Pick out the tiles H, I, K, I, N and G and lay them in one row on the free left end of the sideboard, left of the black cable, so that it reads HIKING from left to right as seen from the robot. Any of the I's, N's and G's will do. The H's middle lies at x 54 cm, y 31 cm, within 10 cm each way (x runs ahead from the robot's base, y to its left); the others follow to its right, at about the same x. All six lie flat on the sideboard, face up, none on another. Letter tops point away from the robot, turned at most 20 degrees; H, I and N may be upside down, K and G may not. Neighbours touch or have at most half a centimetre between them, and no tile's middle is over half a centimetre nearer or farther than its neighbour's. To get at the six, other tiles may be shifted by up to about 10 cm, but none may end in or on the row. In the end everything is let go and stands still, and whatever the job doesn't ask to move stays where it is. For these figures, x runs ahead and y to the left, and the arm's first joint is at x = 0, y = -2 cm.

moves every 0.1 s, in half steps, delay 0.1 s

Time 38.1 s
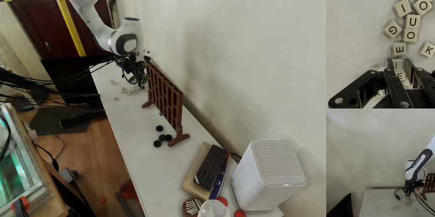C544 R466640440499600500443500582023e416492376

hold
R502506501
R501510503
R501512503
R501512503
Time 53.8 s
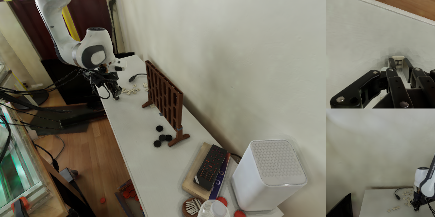C544 R434643420500600500430500572018e408478375

R496462505500494500482
R492450512500490500482
R474450539500464500490
R453454560497442501490
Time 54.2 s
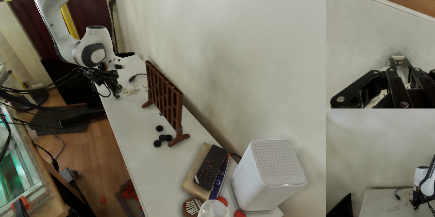C544 R434640423501600502427499568017e407477375

R436464583495418502490
R431472600496406500490
R434480608496398500490
R438488613496396500490
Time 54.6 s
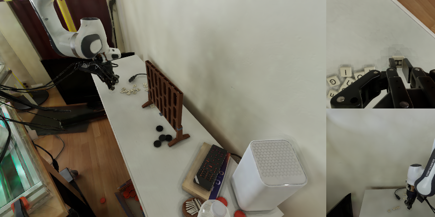C544 R425636435500600502407499538017e404476377

R443498612494396499490
R447506617496396498490
R448512619496394498490
R449514622496394498490
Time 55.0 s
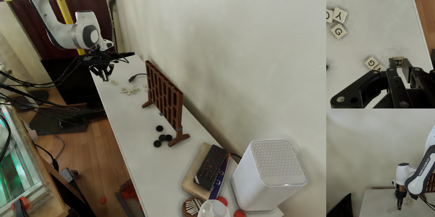C544 R414634452499600501401500486018e402479380

R454524617496400498490
R458532613496406498490
R475538585499430497490
R490538561499452497490
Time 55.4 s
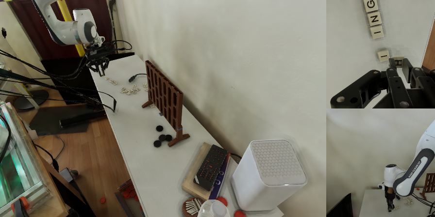C544 R404636468499600500420499440018e401488385

R507532534499474497490
R516522518497486497490
R521512507497492497490
R521506503497494497490
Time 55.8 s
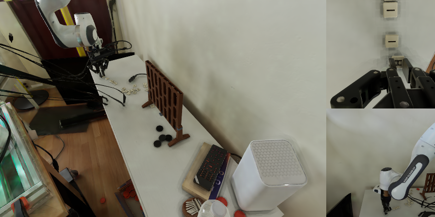C544 R402641473499600501429500430018e401495388

R522502499
R521502496
R522500495
R524500495
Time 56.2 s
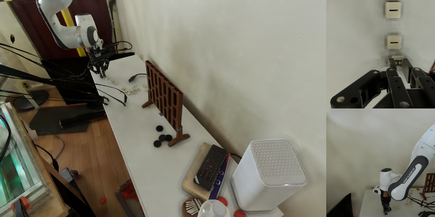C544 R402642473499600501430500429018e401496389

R523498497
R521498496
R521498496
R521498496
R517498497
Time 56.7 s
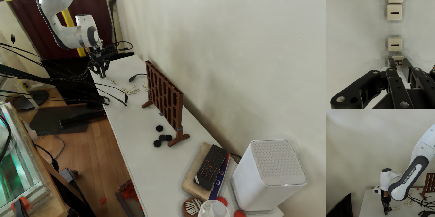C544 R403642473500600500430500428018e401497389

R509498500
hold
R495498502
R492498503
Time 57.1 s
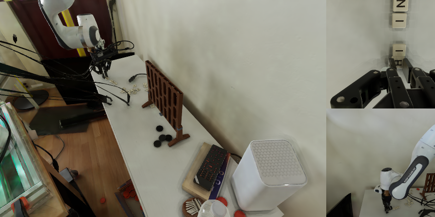C544 R406642473501600500431500428018e402497388

R495498502
hold
hold
hold
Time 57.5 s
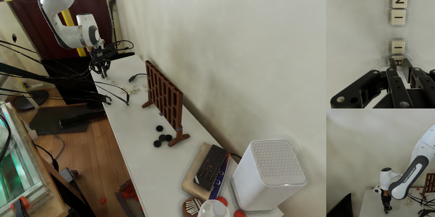C544 R405642473500600500431500428018e402497388

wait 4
R500500500500500500514
R500500500500500500514
R500486500500500500514
R500474500500500500506
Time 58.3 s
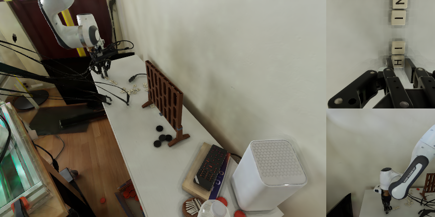C544 R405642473500600500431500428028e402497388

R510458493500504500500
R522444486500508500500
R561438462498522499500
R594438437498536499500
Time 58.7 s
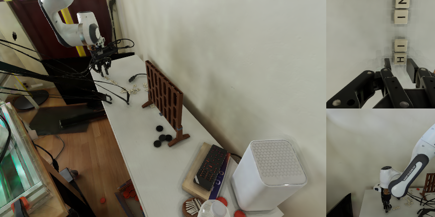C544 R408638474500600501429501430031e405495386

R627448412497550501500
R648458395497558501500
R657468389498562499500
R657474391500564500500
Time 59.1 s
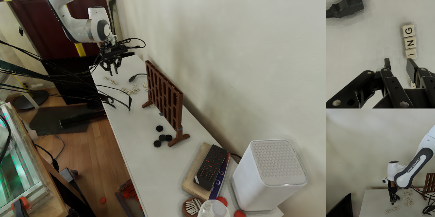C544 R430634463500600499414499449031e411490379

R643482402501562498500
R631486414503560499500
R589504439503546499500
R555518461503532497500
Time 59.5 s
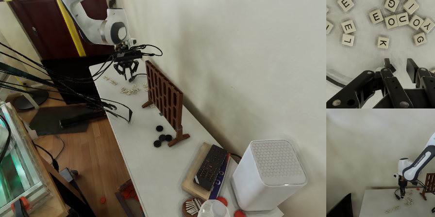C544 R450633450499600498404499472031e418488373

R522524486505520498500
R502532501505512498500
R497532507505510498500
R499528506505508498500
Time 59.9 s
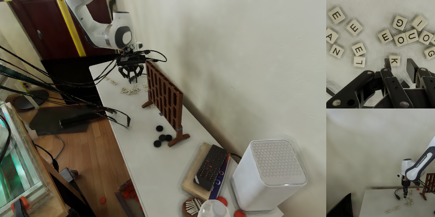C544 R455636446499600498402498480031e420489371

R505522509503506497500
R507516510503506497500
R508512510504506495500
R508508510504506495500
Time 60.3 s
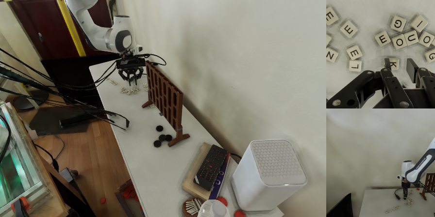C544 R454640445498600498402498480031e421492372

R508506510504506495500
R507504510502506495500
R507502510502506495500
R507502510502506495500
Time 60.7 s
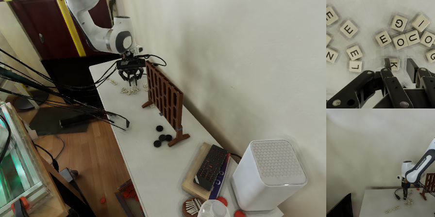C544 R454640446498600498402498481031e421492372

R507502508503504497500
R506502507
R503500503
hold
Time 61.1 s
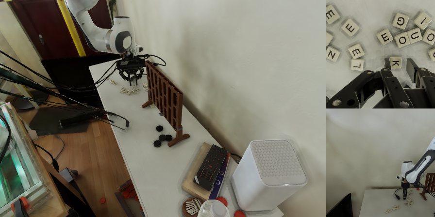C544 R455640447499600499402499482031e420492373

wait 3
R500504500
R501510503
R501512503
R501514503
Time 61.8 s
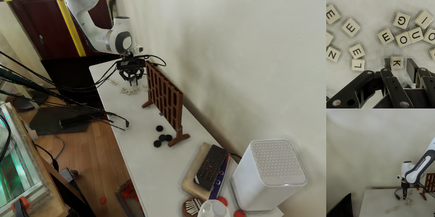C544 R455641447499600500402499483031e420493373

R502512501
R502510501
R502506501
hold
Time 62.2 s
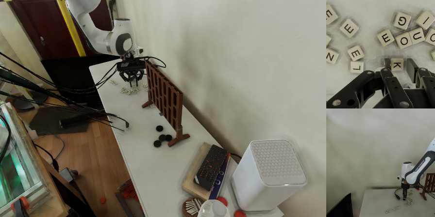C544 R455643447499600500401499483031e420494374

hold
hold
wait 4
R501500498498500499468
R501498498498500499469
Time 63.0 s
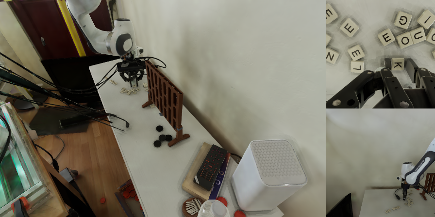C544 R455643447499600500401499483029e420494374

R500486500500500500472
R498474499500500500482
R496458500500506500482
R489442500500512500482
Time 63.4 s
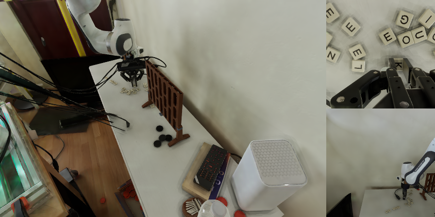C544 R456642447500600500402500483018e420494374

R472434503499538502490
R453432503497562501490
R433442503497586503490
R426452499495598502490
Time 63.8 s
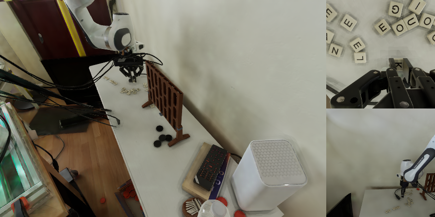C544 R454637451500600502400500501018e417490375

R424464499495606502490
R426470498496610500490
R430476499496612500490
R432480500497614501490
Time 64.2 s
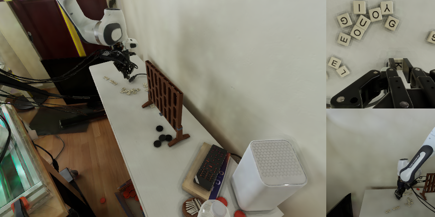C544 R444633455500600501413499550018e409486379

R432482500498614499490
R434482501498614499490
R432482500498614499490
R432484500497614501490
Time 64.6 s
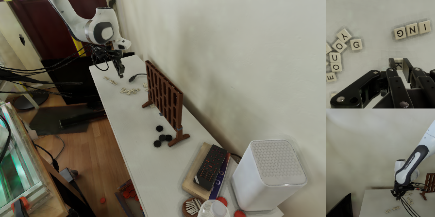C544 R433633459500600501459499591018e398484385

R432484500497612501490
R433484498497612501490
R433488498499614502490
R433490498499614502490
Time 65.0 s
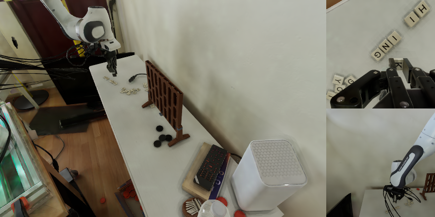C544 R425633462500600501507499600018e389484389

R435506497499608502490
R441522495497602501490
R456532491497576501490
R473540488497554501490
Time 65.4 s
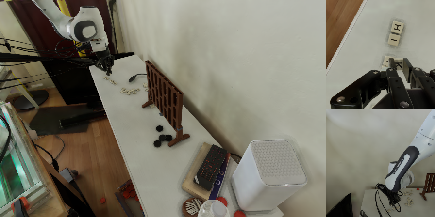C544 R415633465500600501559499581018e380484392

R490540489497532501490
R501536492497520501490
R505528498499512502490
R504522502499510502490
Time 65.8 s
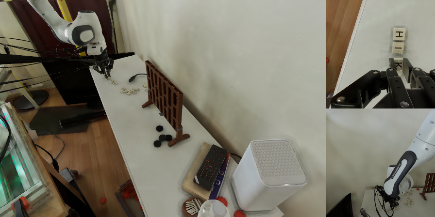C544 R413637465501600500567499574018e377487393

R500518500499508502490
R498514499498508504490
R498512495498506504490
R498510495498506504490
